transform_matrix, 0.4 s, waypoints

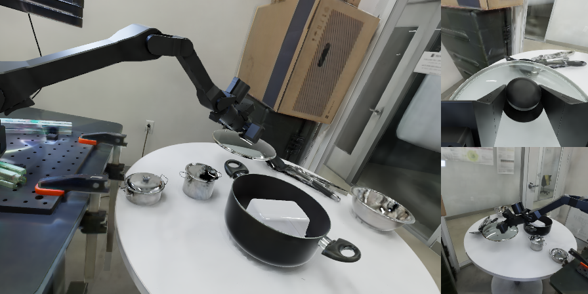R 653 248 150, 83 31 -46, 35 -94 0, 40. Camera 172 -444 391, 46 81 -36, 88 -38 27
matrix: 0.426 0.352 0.833 0.653 0.164 -0.936 0.312 0.248 0.890 0.004 -0.457 0.150; gripper: 0.040

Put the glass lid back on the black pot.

matrix: 0.457 0.039 0.889 0.632 0.022 -0.999 0.032 0.026 0.889 0.005 -0.457 0.239; gripper: 0.000
